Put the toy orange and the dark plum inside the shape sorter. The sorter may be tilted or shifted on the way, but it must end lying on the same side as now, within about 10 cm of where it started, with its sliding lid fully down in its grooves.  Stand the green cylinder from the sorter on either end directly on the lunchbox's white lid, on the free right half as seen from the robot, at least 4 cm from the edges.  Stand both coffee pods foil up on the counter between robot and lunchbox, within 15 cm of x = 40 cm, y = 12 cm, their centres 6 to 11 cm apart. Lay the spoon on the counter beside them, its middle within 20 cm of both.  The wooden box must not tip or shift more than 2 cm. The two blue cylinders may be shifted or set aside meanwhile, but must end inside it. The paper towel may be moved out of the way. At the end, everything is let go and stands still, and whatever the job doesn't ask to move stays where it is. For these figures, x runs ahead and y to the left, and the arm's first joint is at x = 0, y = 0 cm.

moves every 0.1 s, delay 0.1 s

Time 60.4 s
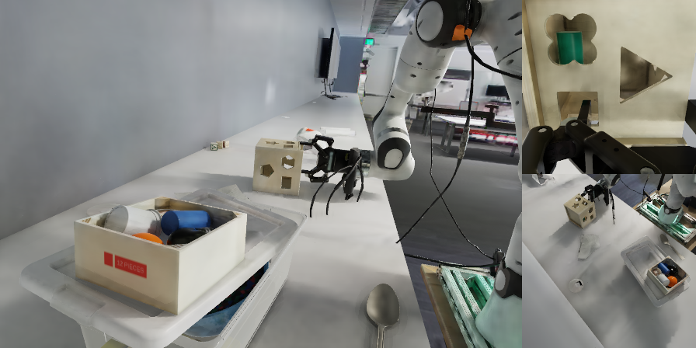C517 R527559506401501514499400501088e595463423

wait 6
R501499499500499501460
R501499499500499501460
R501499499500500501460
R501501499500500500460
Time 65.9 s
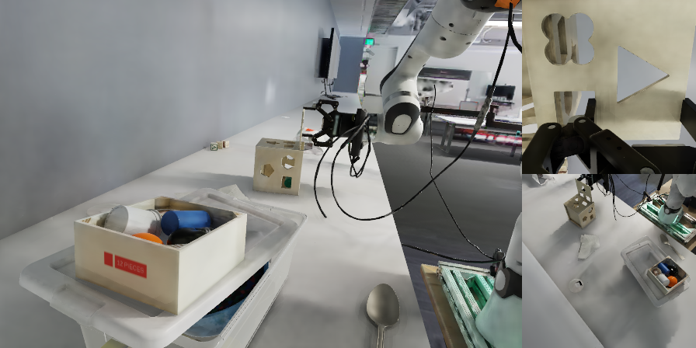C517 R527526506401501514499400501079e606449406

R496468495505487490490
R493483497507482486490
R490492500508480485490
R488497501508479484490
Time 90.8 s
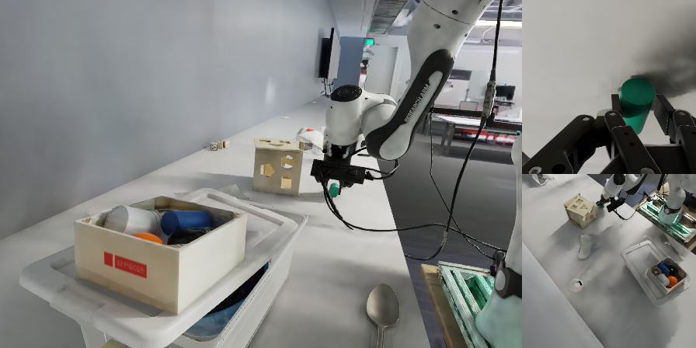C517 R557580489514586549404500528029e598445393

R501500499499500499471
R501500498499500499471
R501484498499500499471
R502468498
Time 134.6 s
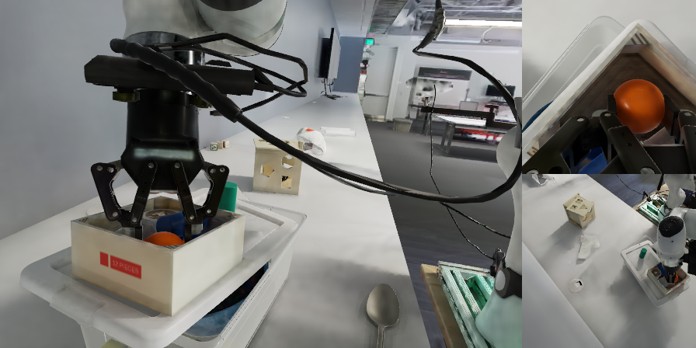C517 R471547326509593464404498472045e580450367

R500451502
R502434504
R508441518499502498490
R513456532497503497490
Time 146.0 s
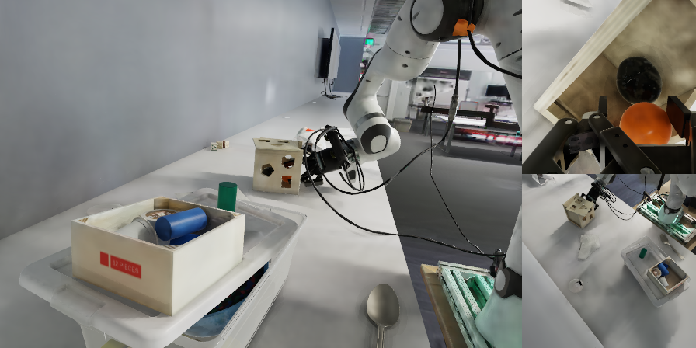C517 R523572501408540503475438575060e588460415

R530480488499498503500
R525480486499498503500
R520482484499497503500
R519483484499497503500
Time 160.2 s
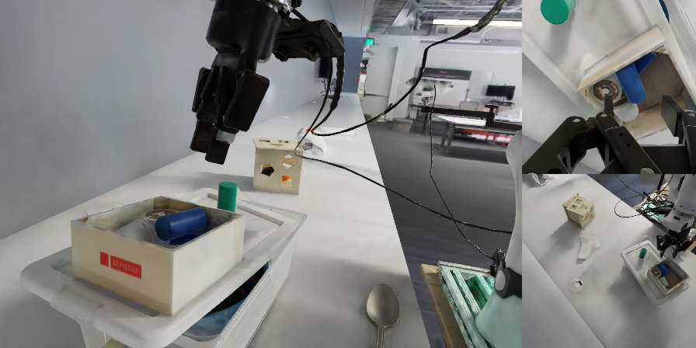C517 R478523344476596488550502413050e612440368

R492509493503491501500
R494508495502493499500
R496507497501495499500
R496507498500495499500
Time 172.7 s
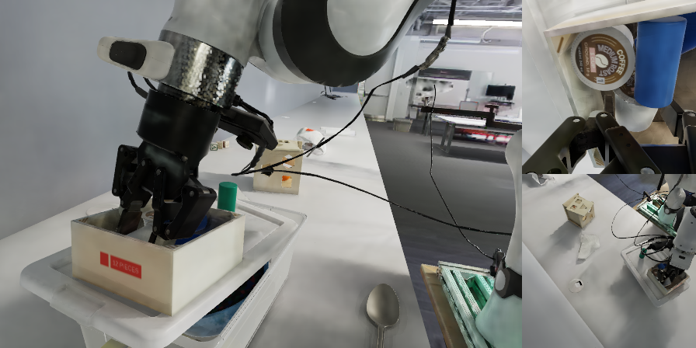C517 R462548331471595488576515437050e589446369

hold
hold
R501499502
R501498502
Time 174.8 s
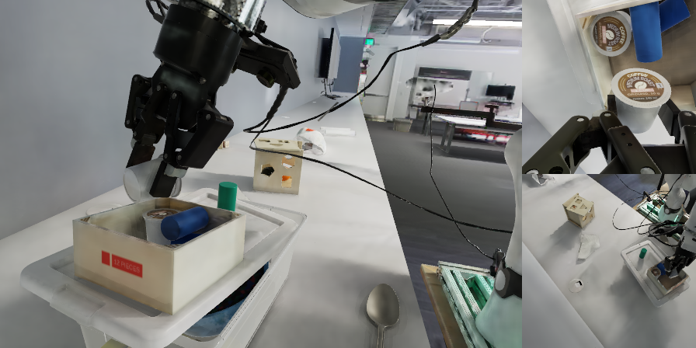C517 R466528332467594491574520435045e600442368

R500504499498498497490
R500504499498498497490
R499503499499498498490
R498501499
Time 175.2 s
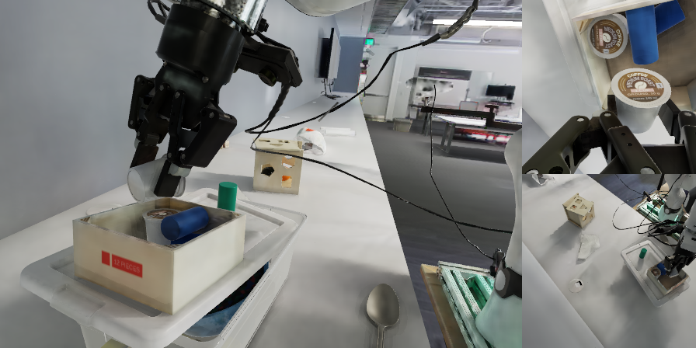C517 R467529332469594490574518436045e600442368

R497500498
R497499498
R497498498
R498499498
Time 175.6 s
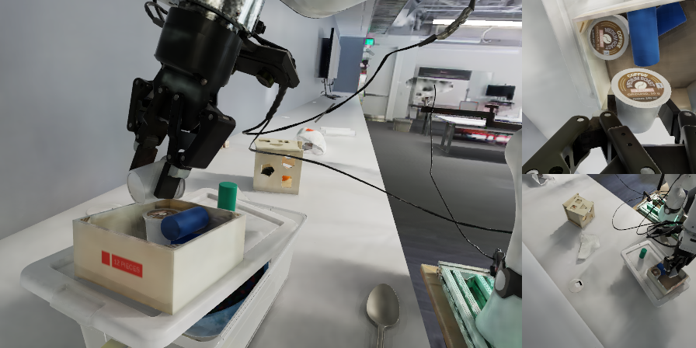C517 R466529332469595489575517436045e599442368

hold
hold
hold
hold
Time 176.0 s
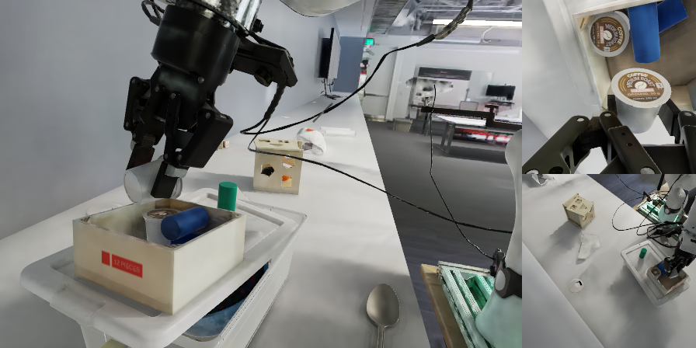C517 R466529332469595489575517436045e599442368

hold
R505499504498505497490
R509498507497510493490
R514496511495516490490
R516494513494521488490
R518493514493523487490
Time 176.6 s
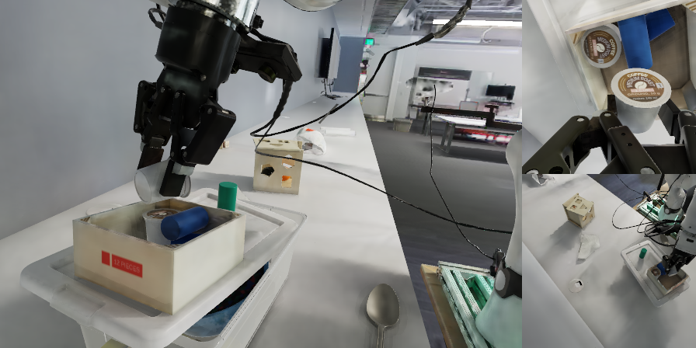C517 R469529334477597488569508428045e599442368

R520493515493524487490
R522494516493525487490
R524495517493525487490
R525495518493525487490
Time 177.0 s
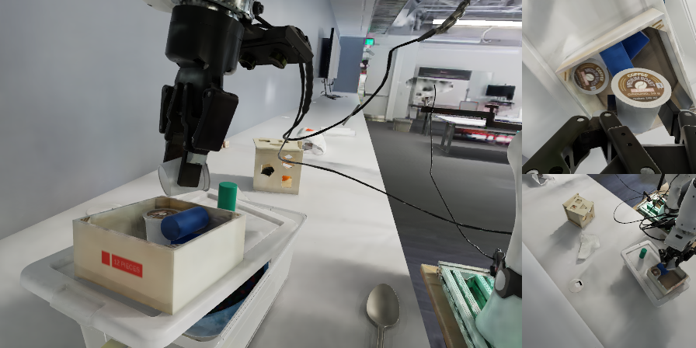C517 R474528338488598484552493415045e599442369

R526495518493526487490
R527496518493526487490
R528497518493526487490
R530499518493526487490
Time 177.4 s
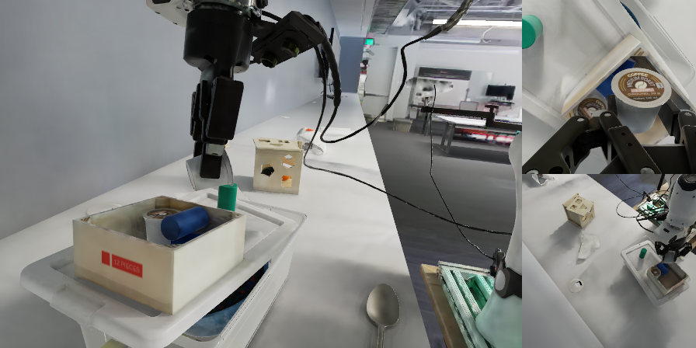C517 R481527343498597478529479407045e601442370

R531501519493526487490
R533503519494526487490
R535504519494526487490
R536505519493526486490
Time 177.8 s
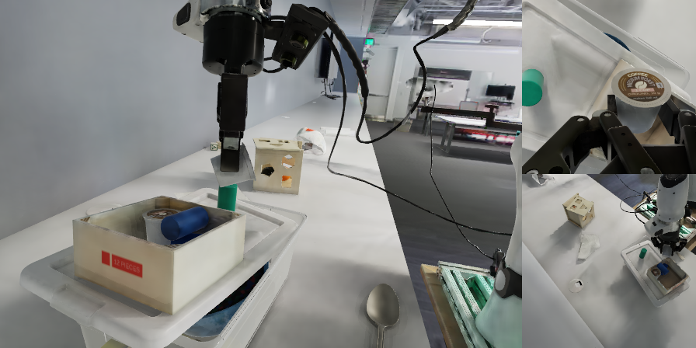C517 R488528347505595469504469405045e603441371

R536506519493526486490
R536507519493526486490
R537507518493526487490
R537508518493526487490
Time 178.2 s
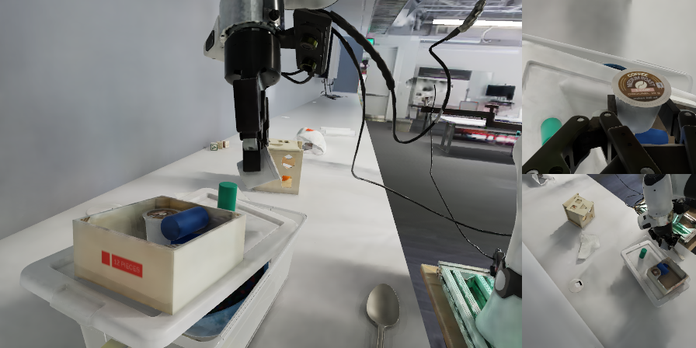C517 R496529352510591459478462410045e606441372

R538508517493526486490
R538509517493526486490
R538510516492526486490
R537511515492526486490
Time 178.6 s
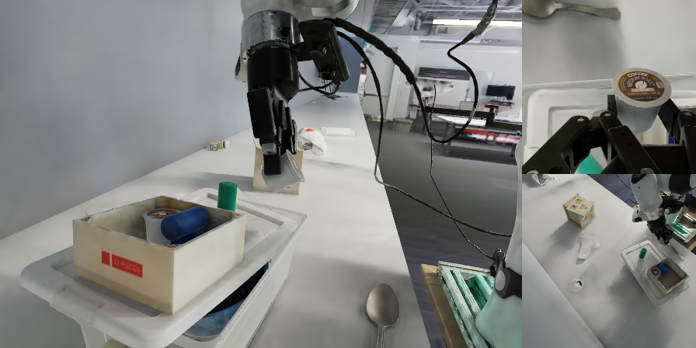C517 R505532357512585448453459422045e611440372

R538512515492526486490
R537513514492526485490
R537513513491526485490
R536514513491526485490
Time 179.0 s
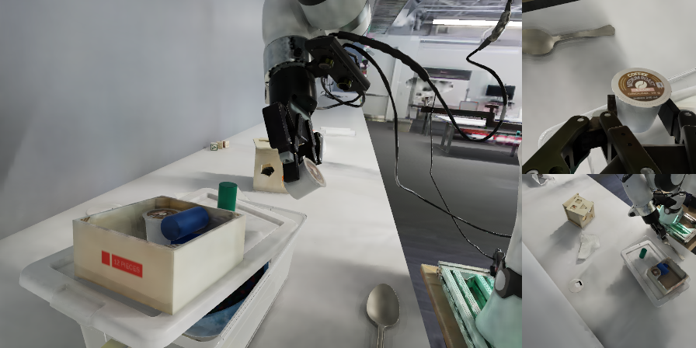C517 R513536361510577437432459439045e614440373

R536515512491526486490
R535516511490526486490
R535516510490525485490
R535517509489525485490
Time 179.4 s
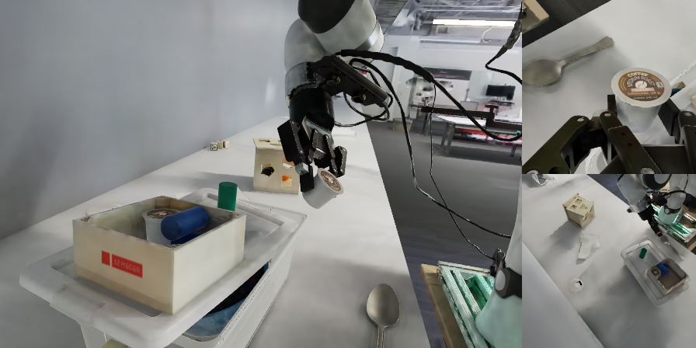C517 R521540365504569428416463461045e617439373

R533517508489525485490
R532518507488525485490
R531519507488525485490
R530520506487525485490
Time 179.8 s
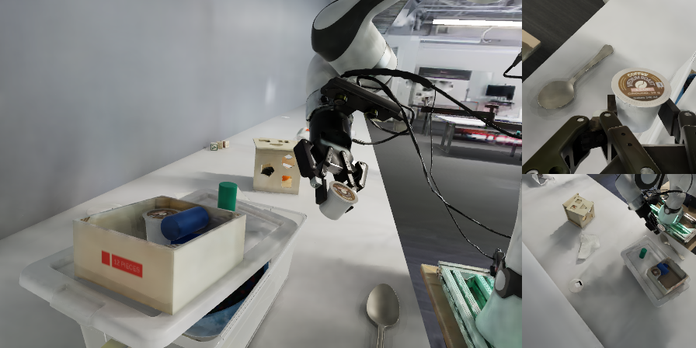C517 R528546368495559420405471485045e619439374

R529521505487524486490
R527522504487524486490
R524522503487523486490
R518518501490518488490
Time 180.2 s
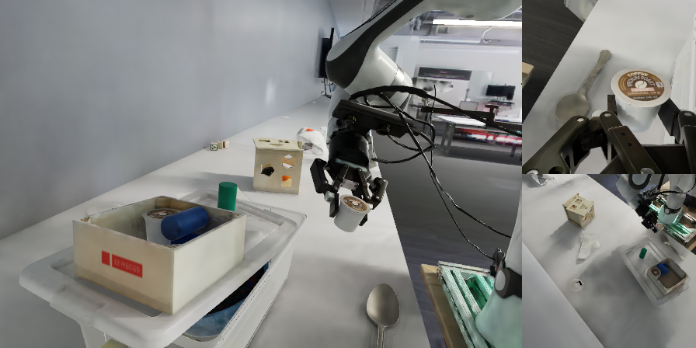C517 R535552371483549414402481509045e619439375

R515518501492514490490
R512518500494511491490
R511517500495510491490
R510517501496509492490
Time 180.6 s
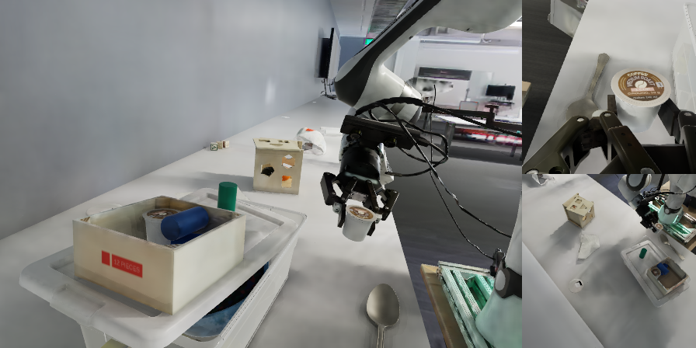C517 R538556371476543413403487520045e618440377

R510516501497508492490
R509515502497508493490
R509515502497508493490
R509516502498508493490
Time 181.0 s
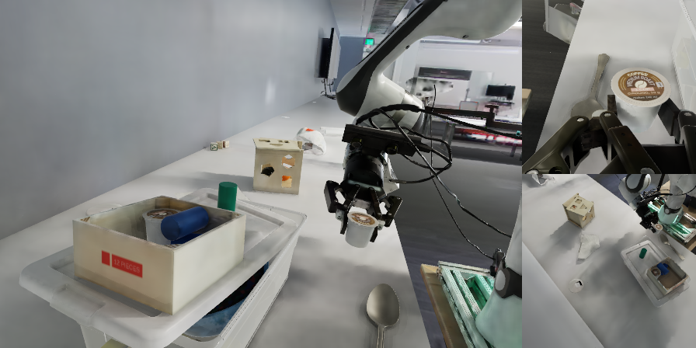C517 R539558371473540412404491525045e616440379

R509514501499506494490
R508512501500505495490
R506509501501504496490
R506508501501504496490
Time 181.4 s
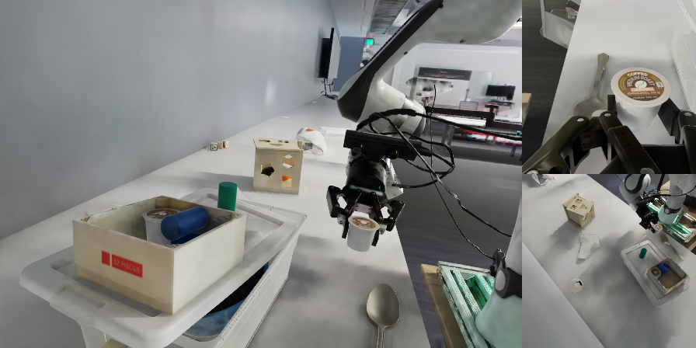C517 R540559371472539412404493528045e615440380

R506508501501503496490
R506508501501503496490
R505507500501503497490
R504504499501502497490
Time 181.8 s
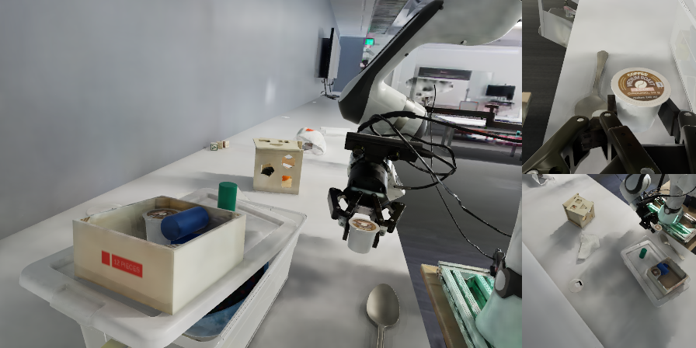C517 R541561372471540413405495530045e615440380

R502501498
R500499498
R499497498
R499497499
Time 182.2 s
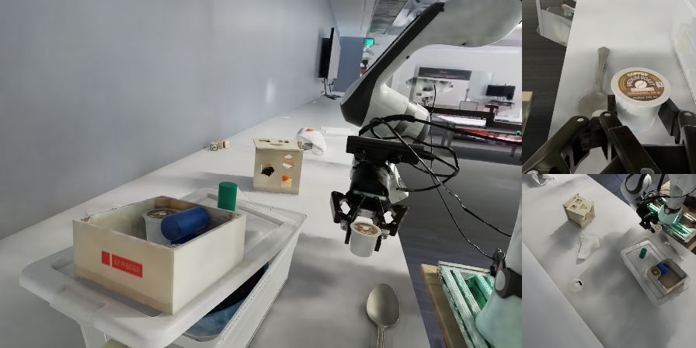C517 R541562372471540413405497531045e616440380

R499498499
hold
hold
R505514500498502499490
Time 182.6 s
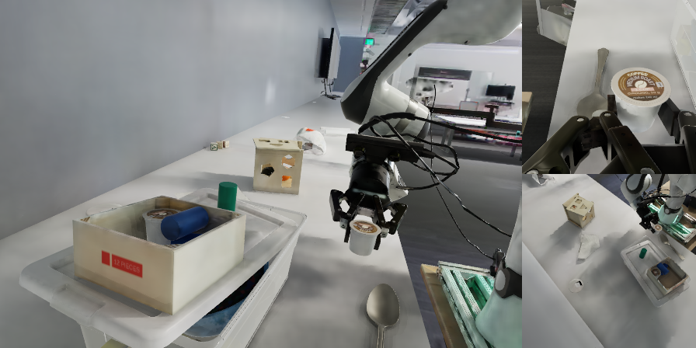C517 R541561371471541414405496531045e616440380

R507525501497504498490
R509532501496505498490
R508533502496504499490
R505531502496502500490
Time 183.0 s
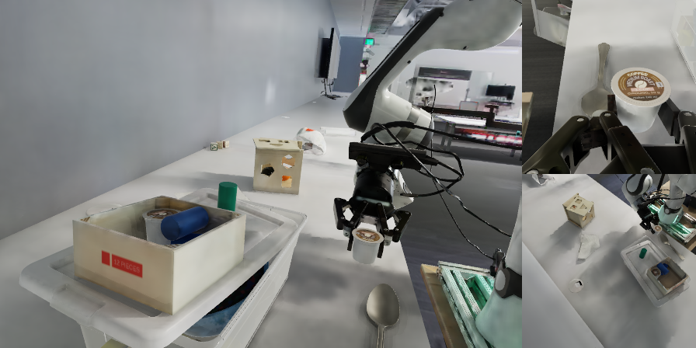C517 R543567371468540414406500535045e613440382

R501527503
R499523503
R497520504
R496517505500499503490
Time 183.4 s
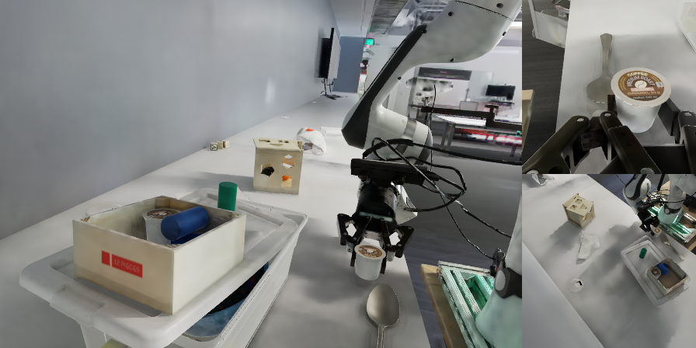C517 R545573370467539414407503537045e607442386

R496514504500499503490
R496513504500499503490
R496514503500498503490
R496514503500498503490
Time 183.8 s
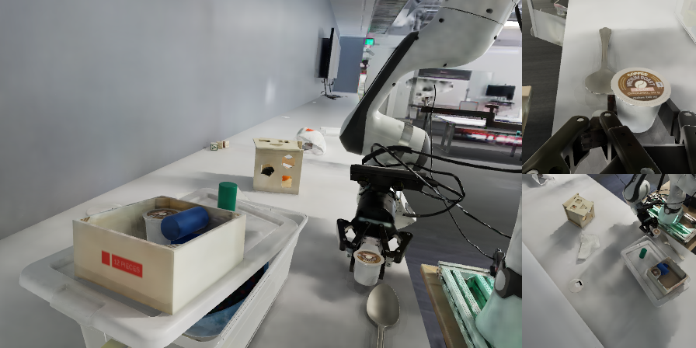C517 R545575371466539414407502537045e604443388

R496512503500498502490
R496510502
R495508502
R495507501500498503490
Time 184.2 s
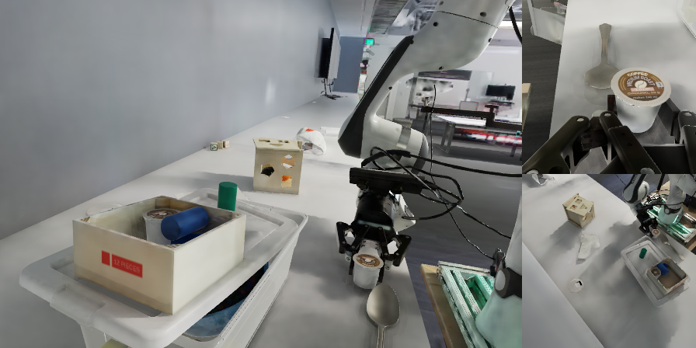C517 R545577371467539414407502537045e603443389

R496506501500498503490
R496506501500498503490
R497506501
R497504500
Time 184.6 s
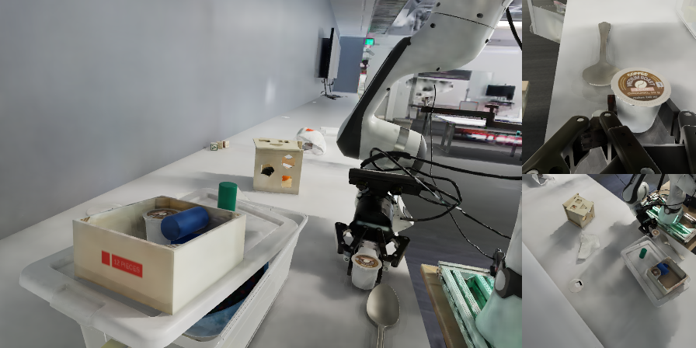C517 R544578372467539414407500536045e601444389

R498502500
hold
hold
hold
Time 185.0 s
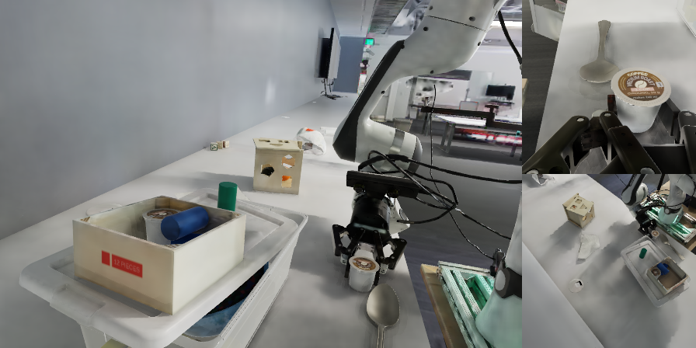C517 R544579371468538413406500535045e599444390

hold
hold
hold
hold
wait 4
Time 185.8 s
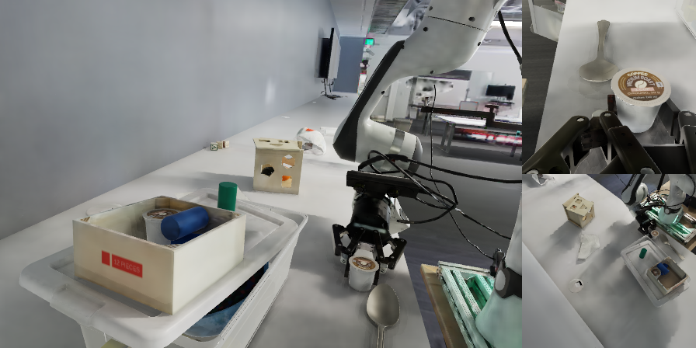C517 R544579372467538414407500536045e599444391

R501499499
R501499498499500500517
R501499498499500500517
R501499499499500500517
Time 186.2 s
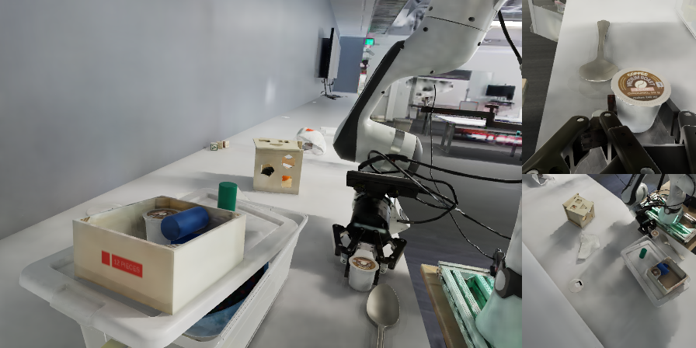C517 R544579372467538414407500536051e599445391

R501499499500500500510
hold
hold
R503488506
